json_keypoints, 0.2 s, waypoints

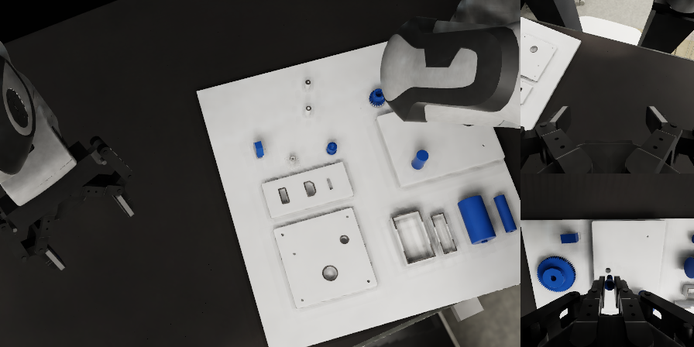R 428 -353 82, 1 5 -100, -99 16 0, 12. L 421 119 189, -46 -12 -88, -26 97 0, 85. Camera 168 33 1017, 28 -13 -95, -42 -91 0
{"right": {"points": [427.2, -358.3, 202.1, 443.7, -355.4, 82.3, 412.6, -350.5, 82.2]}, "left": {"points": [475.7, 133.7, 295.0, 406.9, 169.8, 189.6, 434.2, 68.6, 189.3]}}

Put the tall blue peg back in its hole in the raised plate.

{"right": {"points": [428.7, -358.1, 200.4, 439.1, -355.3, 80.5, 419.4, -352.2, 80.5]}, "left": {"points": [475.8, 133.7, 294.9, 407.0, 169.9, 189.5, 434.4, 68.5, 189.1]}}
